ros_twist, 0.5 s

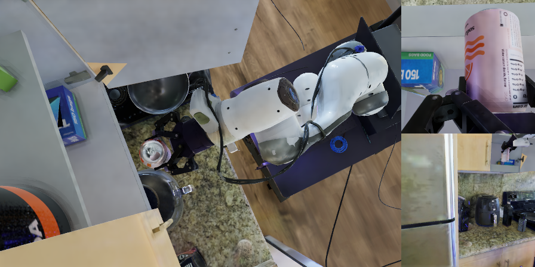R 596 -20 689, 84 -12 -54, 12 99 -3, 65. Camera 540 116 1469, -8 -17 -98, -90 44 0

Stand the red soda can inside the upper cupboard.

twist: {linear: {x: 0.127, y: -0.008, z: -0.016}, angular: {x: 0.00, y: 0.00, z: 0.01}}
gripper: {position: 0.065}
